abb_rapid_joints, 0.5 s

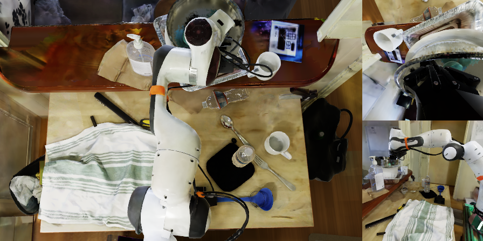R joints 3 42 -9 -54 -3 120 -9, 846 -61 311, 37 -15 -92, -8 98 -20, 10. Camera 283 -32 1445, 24 4 -97, 14 -99 0
MoveAbsJ [2.8,42.0,-8.8,-54.5,-2.7,119.5,-8.8], vmax, fine, tool0;
g_MoveTo 10.0;

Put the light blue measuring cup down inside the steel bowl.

MoveAbsJ [3.0,42.0,-8.9,-54.3,-2.8,118.8,-8.3], vmax, fine, tool0;
g_MoveTo 34.1;
